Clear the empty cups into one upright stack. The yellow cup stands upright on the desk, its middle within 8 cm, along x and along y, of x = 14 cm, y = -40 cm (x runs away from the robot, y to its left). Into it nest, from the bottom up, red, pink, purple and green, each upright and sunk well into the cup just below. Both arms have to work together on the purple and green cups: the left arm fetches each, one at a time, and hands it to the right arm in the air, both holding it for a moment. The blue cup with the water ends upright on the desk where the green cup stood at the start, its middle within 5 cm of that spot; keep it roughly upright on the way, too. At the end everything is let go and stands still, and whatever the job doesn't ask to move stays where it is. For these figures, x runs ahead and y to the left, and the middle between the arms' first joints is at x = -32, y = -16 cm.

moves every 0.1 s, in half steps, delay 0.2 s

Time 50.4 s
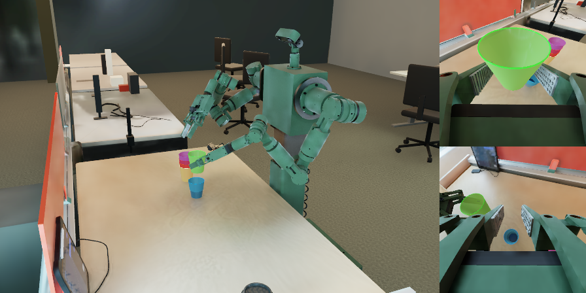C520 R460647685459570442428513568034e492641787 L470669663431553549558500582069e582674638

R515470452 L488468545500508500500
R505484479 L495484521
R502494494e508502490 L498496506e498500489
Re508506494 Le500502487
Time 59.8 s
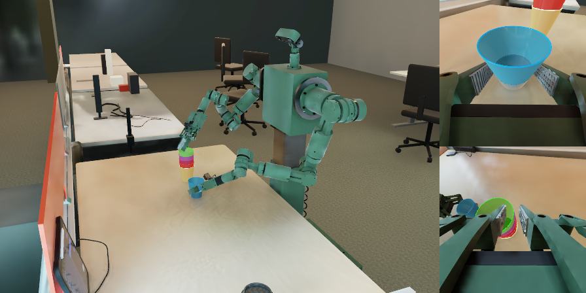C520 R448684739458571444431514570025e509665844 L468718690441553561572500570070e594679642

R511426536497500501540e467468520 L500448481
R519424566499500502540 L504440463
R511456542500502500540 L501464473
R499488508500500500529 L498490493
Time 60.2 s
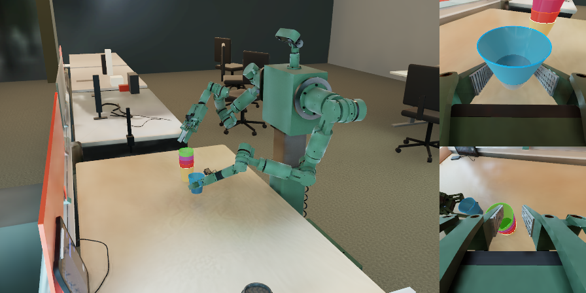C520 R451670747458571444431514570055e505661846 L469708686441553561572500570070e594679642

R501500498500500500517
R500500500500500500508
hold
hold
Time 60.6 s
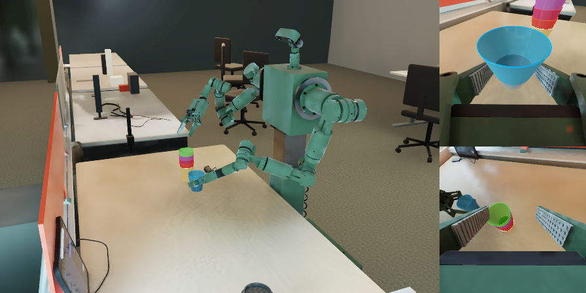C520 R451669748457571444431514571084e504659847 L469707685441553561572500570070e593679640

hold
L493506459503486499500e514504503
L484518352505452498500e552514510
L504534232505418498500e590520517
L552542166501404496500e609518522
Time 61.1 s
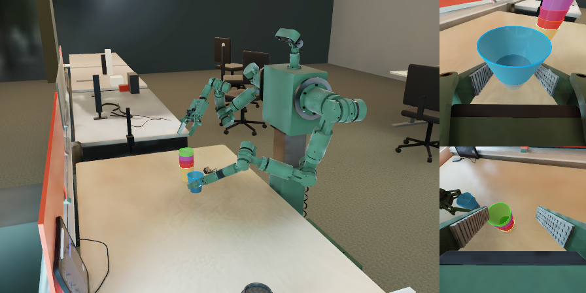C520 R451669748458571444431514571084e504659847 L466708670431552551558498581070e599680642

L594532185494414498500e601510521
L584514292494446500500e569502516
L540508423496480499500e526500505
L507502492
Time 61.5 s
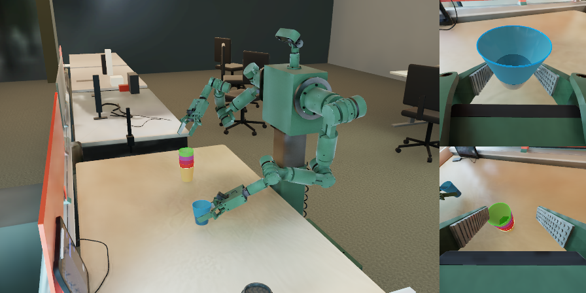C520 R451669748458571444431514571084e504659847 L480714608415553502503500600069e616683645

hold
hold
hold
L500512500
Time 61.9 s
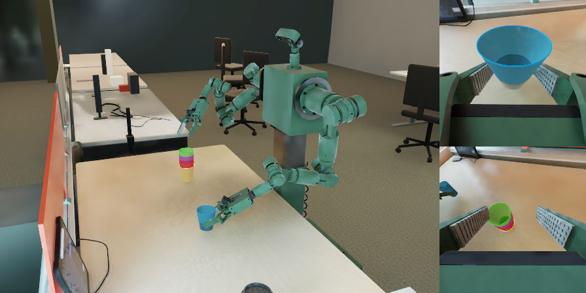C520 R451669748458571444431514571084e504659847 L481714607415553501501500600069e618683645

L500524500
L500520500
L500510500
L500506500500500500517
L500504500500500500517
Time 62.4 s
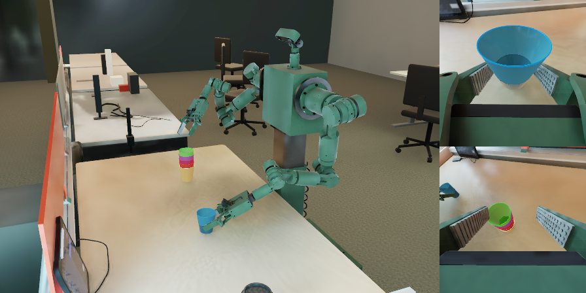C520 R451669748458571444431514571084e504659847 L481718607415553501501500600069e619683645

L500502500500500500514
L502502501500500500506
L517490500
L534480499
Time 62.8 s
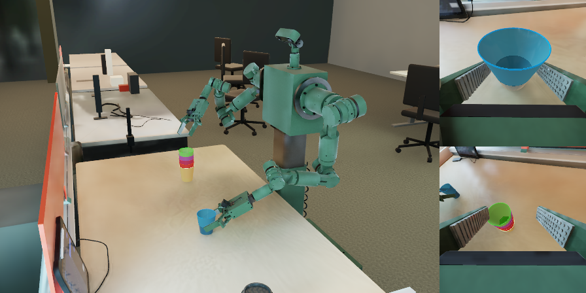C520 R451669748458571444431514571084e504659847 L481718607415553501500500600083e620683645

L564462499
L585446498
L568458499
L549470500
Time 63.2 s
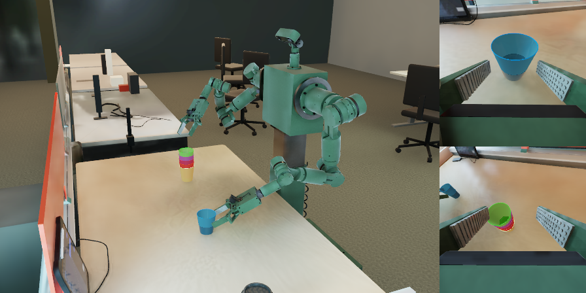C520 R451669748458571444431514571084e504659847 L494710606415553500500500600083e627682647

L525486502
L506498502
hold
hold
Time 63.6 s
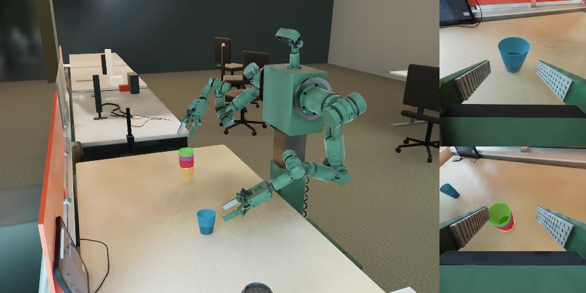C520 R451669748458571444431514571084e504659847 L500706606415553500501500600083e633682648

hold
hold
hold
hold
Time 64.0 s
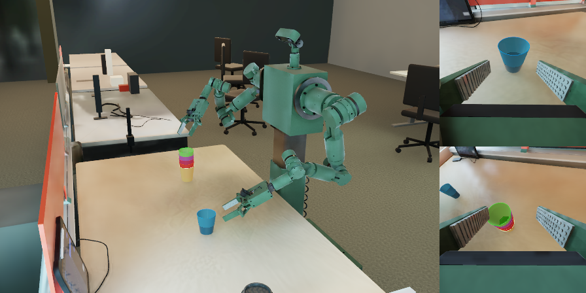C520 R451669748458571444431514571084e504659847 L500706606415553500501500600083e633682648

hold
hold
hold
hold
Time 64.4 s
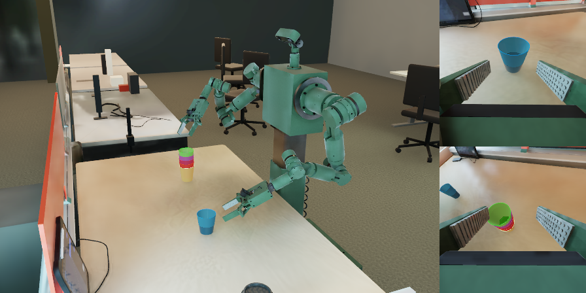C520 R451669748458571444431514571084e504659847 L500706606415553500501500600083e633682648

hold
hold
hold
hold
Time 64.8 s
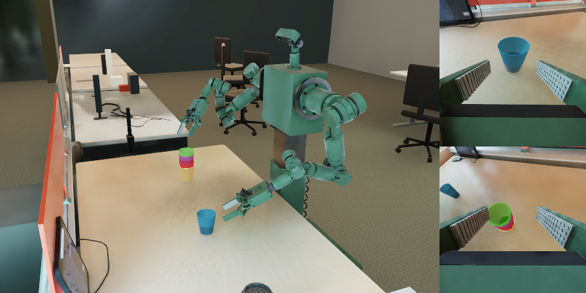C520 R451669748458571444431514571084e504659847 L500706606415553500501500600083e633682648

done
